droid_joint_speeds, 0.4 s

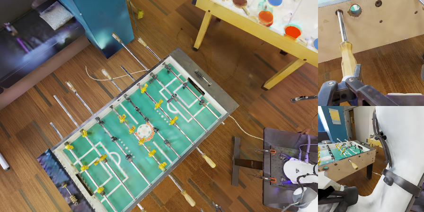R joints 30 54 16 -76 -71 102 -48, 666 319 158, 50 -65 -57, -82 -56 -8, 88. Camera 1045 -2 1396, 4 -25 -97, -99 -16 0

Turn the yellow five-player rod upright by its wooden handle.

[0.12, 0.37, -0.05, 0.47, -0.14, 0.06, -0.47, 0.00]
